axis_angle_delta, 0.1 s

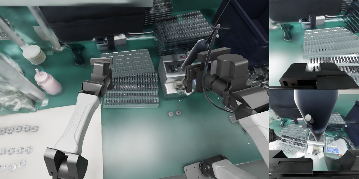R 335 -330 246, 77 -6 -64, -9 -100 -2, 74. L 526 -7 84, 62 -22 -75, -33 -94 0, 5. Camera 150 -13 788, 39 -14 -91, -35 -94 0

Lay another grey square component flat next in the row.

right position: 0.0 0.0 0.0; rotation: 0.33 0.93 -0.18 0.1
left position: -2.0 -2.3 5.6; rotation: -0.84 -0.50 0.21 8.0; gripper: 0.0
